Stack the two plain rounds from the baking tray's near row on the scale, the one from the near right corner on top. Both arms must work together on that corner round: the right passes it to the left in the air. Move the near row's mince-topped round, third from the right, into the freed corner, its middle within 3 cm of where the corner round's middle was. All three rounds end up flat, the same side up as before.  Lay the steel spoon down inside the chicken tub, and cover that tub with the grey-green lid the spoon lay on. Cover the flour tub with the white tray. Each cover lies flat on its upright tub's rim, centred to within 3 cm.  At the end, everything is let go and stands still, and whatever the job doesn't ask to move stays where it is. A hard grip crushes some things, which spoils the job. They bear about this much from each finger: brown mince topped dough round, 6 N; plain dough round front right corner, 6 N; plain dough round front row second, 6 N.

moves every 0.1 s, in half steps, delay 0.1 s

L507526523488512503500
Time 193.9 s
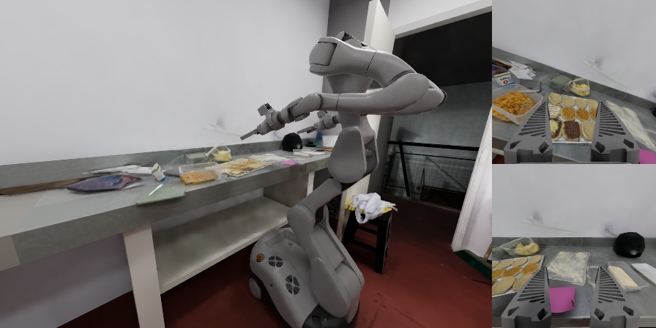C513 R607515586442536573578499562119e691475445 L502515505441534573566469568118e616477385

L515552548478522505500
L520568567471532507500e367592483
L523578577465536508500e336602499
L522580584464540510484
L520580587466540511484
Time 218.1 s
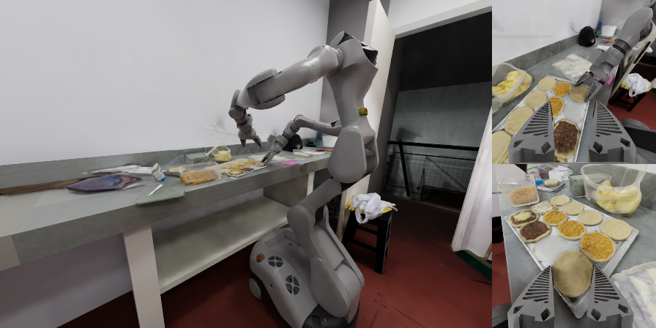C513 R530572569439579495490499600097e655511539 L512537537525564573595500468104e512464394

hold
R501500496
R499500494
R499502494
R501502496
R501500496
hold
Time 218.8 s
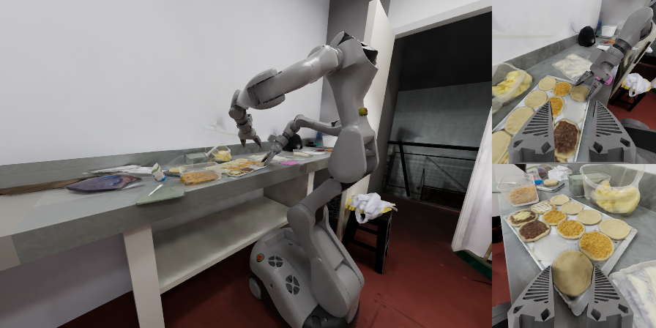C513 R530572569439579495490499600097e656511539 L512537537525564573595500468104e512464394

hold
hold
hold
R500502500
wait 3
R500502500500500500495
R500502500500500500495
hold
hold
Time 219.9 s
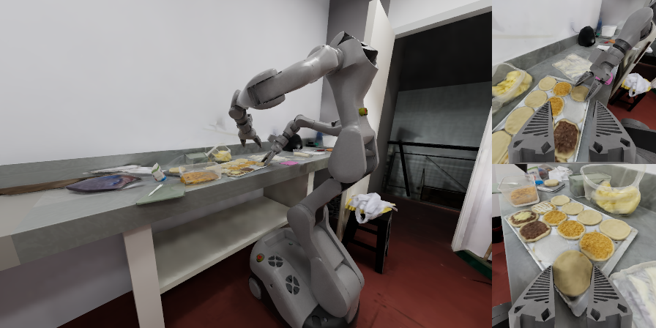C513 R530572568439579495490499600093e656511539 L512537537525564573595500468104e512464394

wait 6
R500500500500500500504
hold
hold
hold
hold
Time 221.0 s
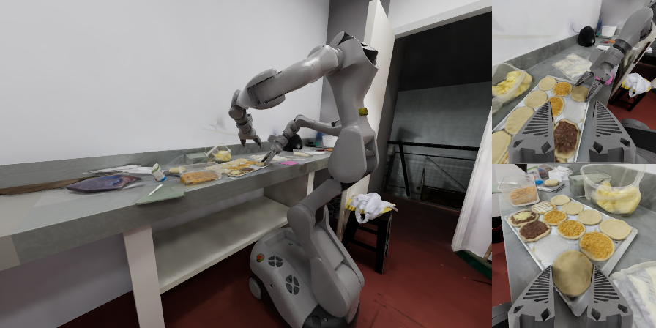C513 R530572568439579495490499600095e656511539 L512537537525564573595500468104e512464394

hold
R500500500500500500496
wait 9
R500496500
R498494499
R498492499
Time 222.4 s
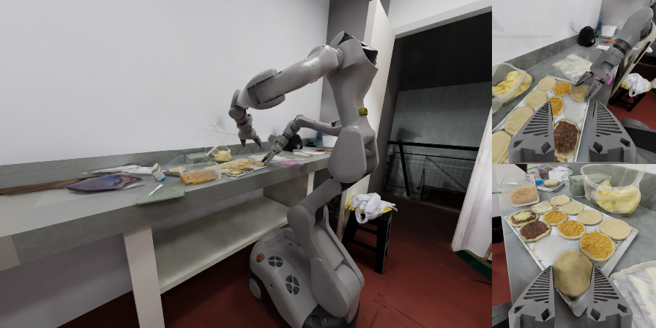C513 R530572568439579494490499600093e656511539 L512537537525564573595500468104e512464394

R497488500
R494484501
R494480501
R493472499
R492468501
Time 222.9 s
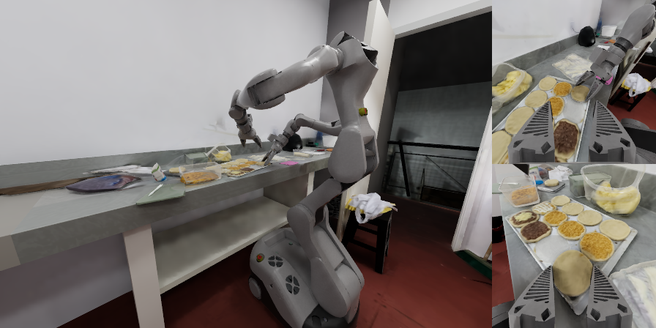C513 R530570568440579495490499600093e655511540 L512537537525564573595500468104e512464394

R493462502
R493460502
R495472503
R493484505
R500500500
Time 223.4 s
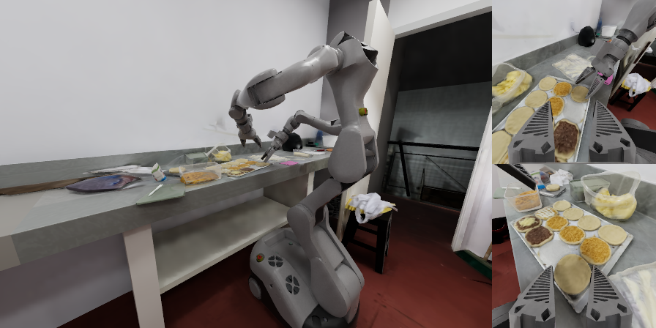C513 R530565568439579494490500600092e654510541 L512537537525564573595500468104e512464394

hold
hold
R497496503
R497494503
R497496503
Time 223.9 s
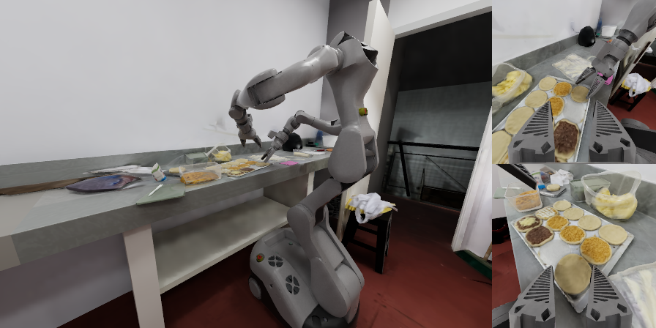C513 R530565567439579494490500599092e654510541 L512537537525564573595500468104e512464394

hold
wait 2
R495514503500504500507
R489532504500508500507
R493526499500506500505
R500512497
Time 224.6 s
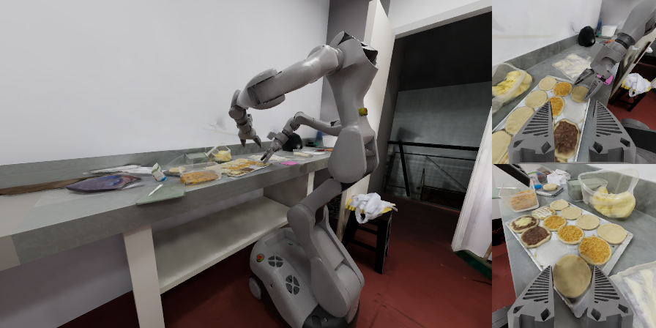C513 R528568568439579496493500600098e653511539 L512537537525564573595500468104e512464394

R502504501
R502502501
R500502503
R502502504
hold
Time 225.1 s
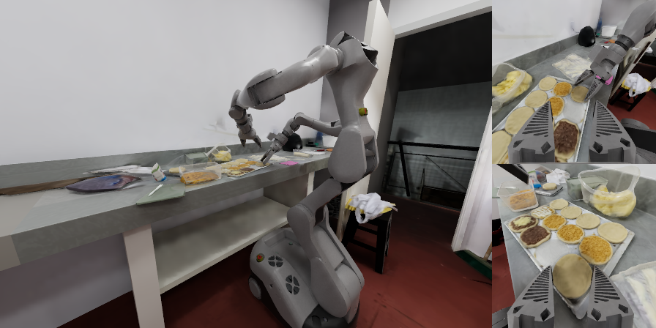C513 R528568568439579496493500600098e654512538 L512537537525564573595500468104e512464394

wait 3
R503508500
R504518498
R506520499
R504518498
R503510500
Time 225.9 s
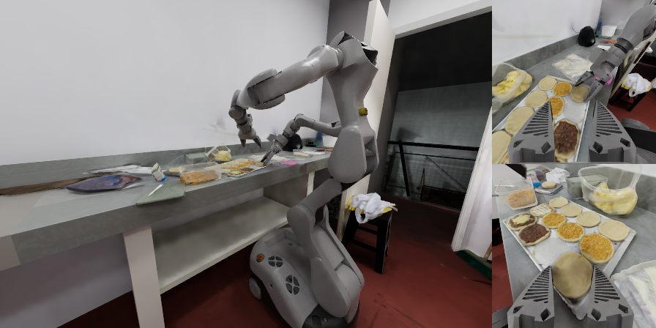C513 R529571568438579497494499600098e654512537 L512537537525564573595500468104e512464394

R501506498
R501504498501498498495
R501502498501498498495
hold
hold
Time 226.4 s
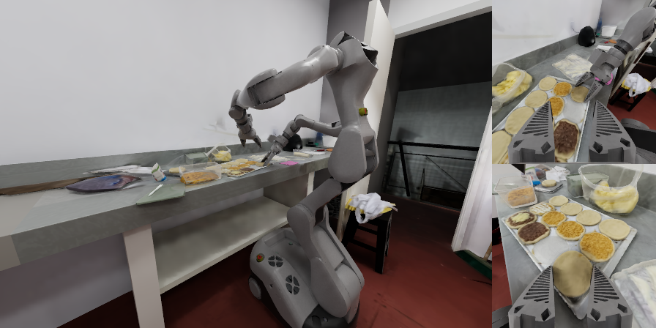C513 R529572568439579497493499600094e655512536 L512537537525564573595500468104e512464394

hold
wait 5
R497500497499504502500
R495500493499506502500
R495500493500508500500
R497500495500510500500
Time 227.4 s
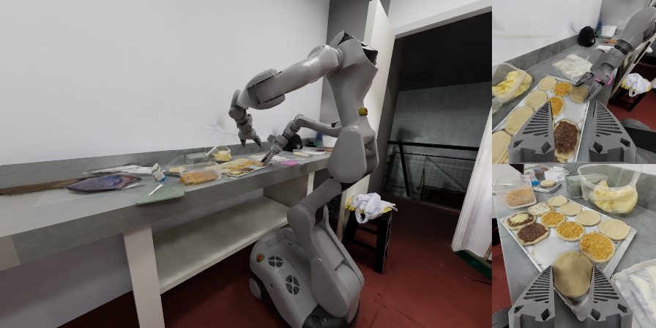C513 R528572567439579498495499600094e654513535 L512537537525564573595500468104e512464394

R497500495499510502500
R499500494499510502500
R498500496500512500500
R498500496498512499500
R498500496497512500500
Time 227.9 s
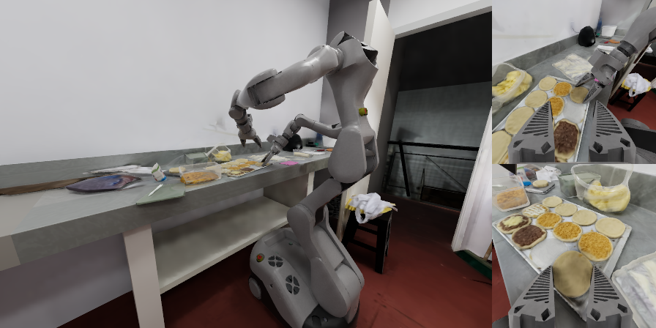C513 R528572567439579504504498600094e652515529 L512537537525564573595500468104e512464394

R500500497499512502500
R498500496499510502500
R498500496499510502500
R498500499500512500500
R500500497500512500500
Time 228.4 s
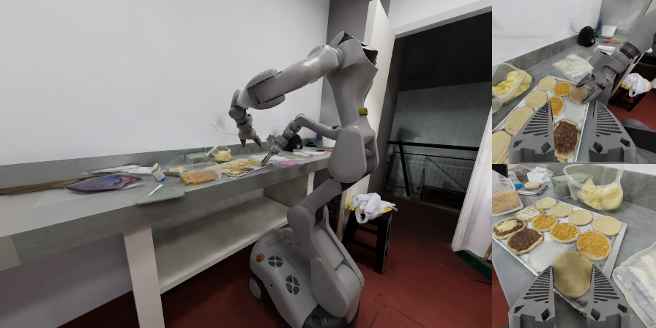C513 R528572566440579510514499599094e649516522 L512537537525564573595500468104e512464394

R499500494499512502500
R500500497499512502500
R500502497497510500500
R500500497500510500500
R501500498500512500500
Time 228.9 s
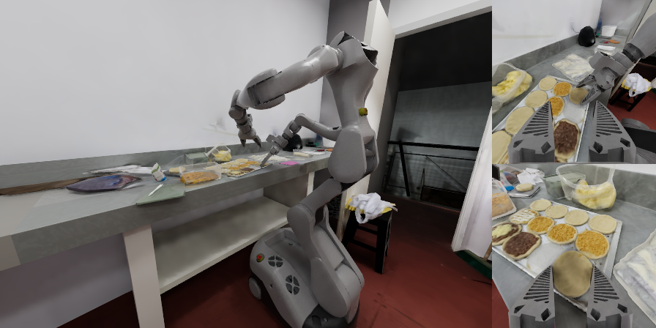C513 R527572566440579514521499598094e646517516 L512537537525564573595500468104e512464394

R501502496497512500500
R503502497497508500500
R501502496
R503502497498502499508
R503502497498502499508e506500505
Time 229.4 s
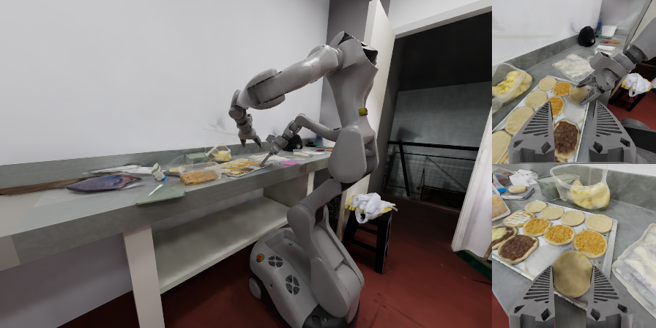C513 R527571566441578518527498596096e644517510 L512537537525564573595500468104e512464394

R502504494498500499505e508502512
R501502498e509502515
R502498507
hold
hold
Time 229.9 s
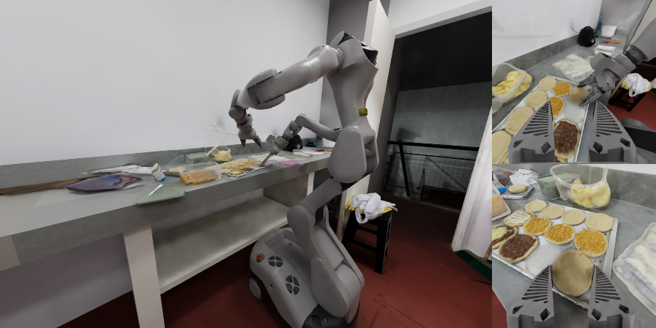C513 R528572566441579518527499596101e644517510 L512537537525564573595500468104e512464394

R498500496e505500507
R501502496e508502512
Re508502512
Re507502513
Re509502515
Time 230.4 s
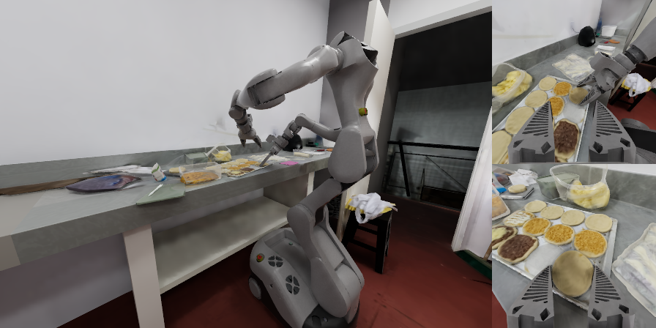C513 R528572566441579518527499596101e644517509 L512537537525564573595500468104e512464394

Re509502515
Re509502515
Re510502516
R502500501500496500500
R502500501500492500500
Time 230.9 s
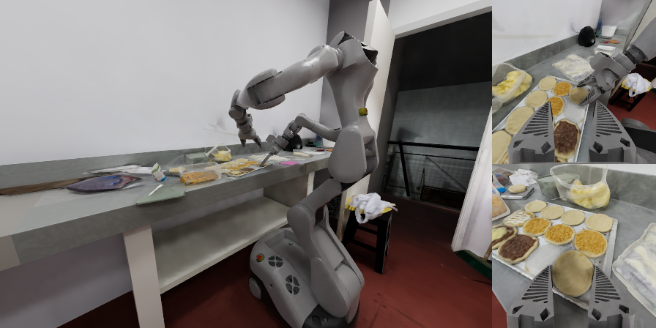C513 R528572566441579517527499596101e644517509 L512537537525564573595500468104e512464394

R500498503500490500500
R500498503500490500500
R499498502502490501500
R497498500502488501500
R498498499500492500500
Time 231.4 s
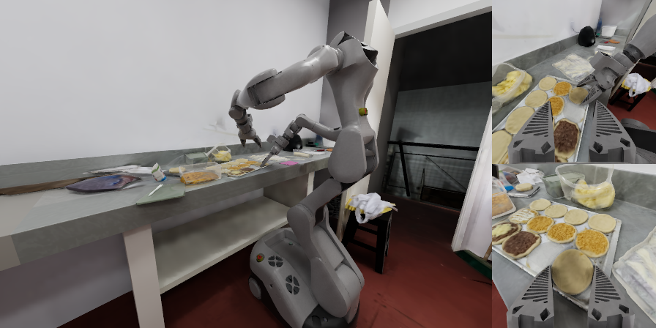C513 R528572566440579513520499598101e646517514 L512537537525564573595500468104e512464394

hold
R497500497
R497502495
R497502495
R497502495
R498502496
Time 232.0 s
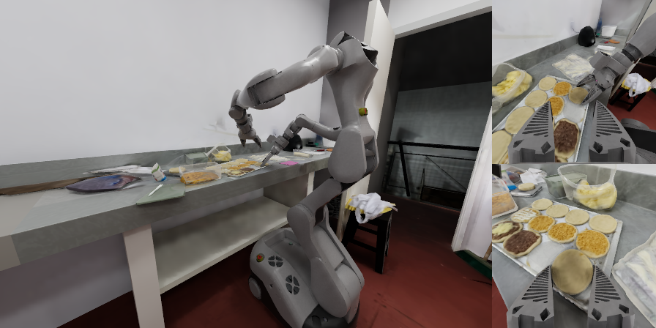C513 R528572567439578512518499598101e647517516 L512537537525564573595500468104e512464394

R498502496
R499502494
R499502494
R498502496
R498502496
R499502494
R499502494
R499502494
R499502494
R499502494
R499500494
R498500496
R498500496
R498500496
R498500496500500500491
R499500494500500500491
R500500497500500500494
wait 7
R500500500500500500504
hold
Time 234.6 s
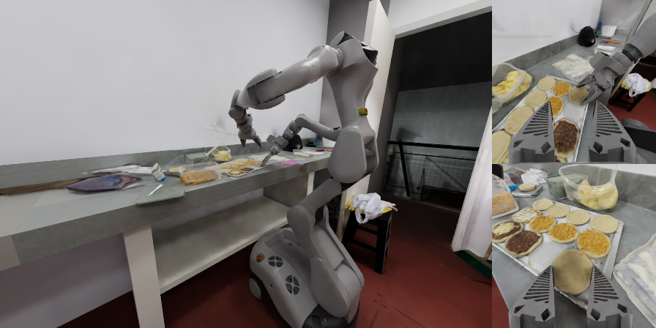C513 R528572566439578512518499598094e647517516 L512537537525564573595500468104e512464394

hold
hold
R501500498500498500496
hold
hold
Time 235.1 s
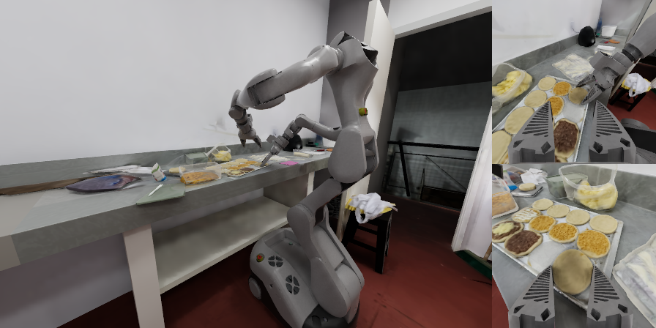C513 R528572566439578512517499598093e647517516 L512537537525564573595500468104e512464394

hold
hold
hold
hold
hold
hold
hold
R500498500
R500496500
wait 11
R499496502
R499496502
hold
